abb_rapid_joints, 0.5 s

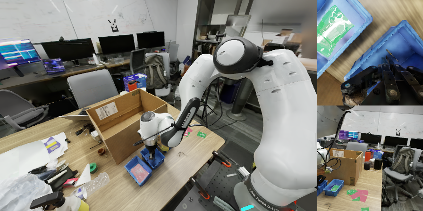R joints -26 45 41 -127 -64 148 18, 470 197 34, 0 0 -100, -74 67 0, 2. Camera 99 395 738, 65 -47 -59, -62 -79 -5
MoveAbsJ [-25.5,44.6,41.1,-126.8,-64.1,148.3,18.1], vmax, fine, tool0;
g_MoveTo 2.3;

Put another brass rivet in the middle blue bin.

MoveAbsJ [-29.8,39.9,46.5,-129.5,-59.3,146.2,14.9], vmax, fine, tool0;
g_MoveTo 45.2;
